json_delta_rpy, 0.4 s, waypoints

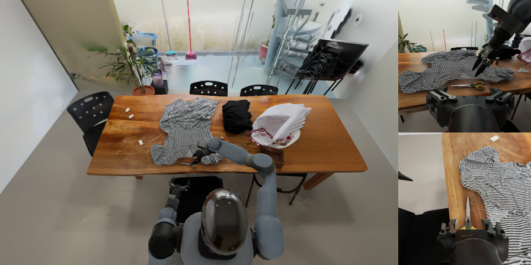R 571 144 68, 3 53 -85, 100 -6 0, 59. L 415 203 97, 95 -15 -28, -16 -99 0, 103. Camera -100 76 1274, 62 2 -78, 6 -100 2

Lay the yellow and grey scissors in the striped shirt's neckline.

{"right": {"position": {"x": -2.4, "y": -21.8, "z": 26.3}, "rotation": {"roll": 0.3, "pitch": 0.1, "yaw": 0.1}, "grip": 0.58}}
